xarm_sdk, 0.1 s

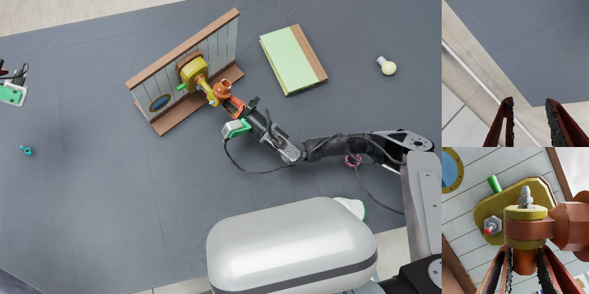R 520 -36 174, 81 58 9, 18 -39 91, 18. L 632 453 319, 48 -5 -87, -67 62 -41, 25. Camera 164 69 1029, 26 -7 -96, -25 -97 0
right.set_servo_cartesian([520.3, -36.5, 174.3, 84.4, -24.6, 127.7])
right.set_gripper_position(167)
left.set_servo_cartesian([631.6, 453.1, 318.7, -155.1, 15.3, -125.8])
left.set_gripper_position(239)

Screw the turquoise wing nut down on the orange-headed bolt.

right.set_servo_cartesian([520.5, -36.7, 174.3, 84.4, -24.5, 127.6])
right.set_gripper_position(0)
left.set_servo_cartesian([623.1, 480.1, 265.9, -159.8, 16.4, -128.0])
left.set_gripper_position(232)
